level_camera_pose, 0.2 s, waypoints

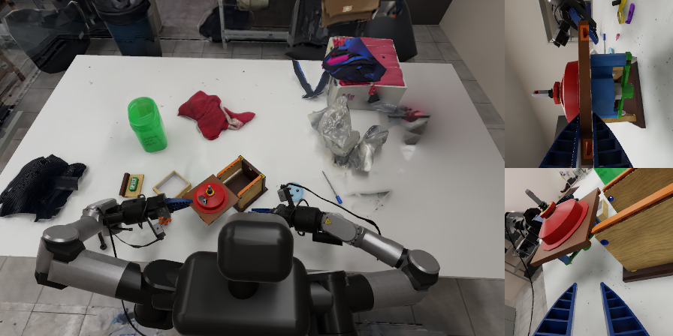R 0 951 433, -92 27 28, 39 64 66, 26. L -232 925 464, 98 6 21, -6 100 -1, 12. Camera 1051, 0 83 55, 100 0 0
R500738358408527528539564566026 L442731366598506521494600499012

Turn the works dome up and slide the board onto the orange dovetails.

R500738358408527529539565566028 L442732366598502521499600500000
